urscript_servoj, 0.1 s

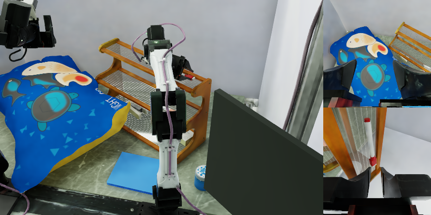R joints 18 93 101 -59 31 -60, 397 -293 322, 68 -31 -66, 61 -26 75, 23. L joints -41 76 110 -59 -44 -21, 296 199 456, 95 10 -30, 13 -99 5, 88. Camera -710 -437 1030, 77 17 -61, 21 -98 0
servoj([0.3170, 1.6216, 1.7625, -1.0259, 0.5352, -1.0442]) # right
rq_move(187) # right
servoj([-0.7220, 1.3221, 1.9199, -1.0370, -0.7718, -0.3604]) # left
rq_move(0) # left

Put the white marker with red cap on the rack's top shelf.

servoj([0.3753, 1.6098, 1.8129, -1.1285, 0.5926, -0.9700]) # right
rq_move(186) # right
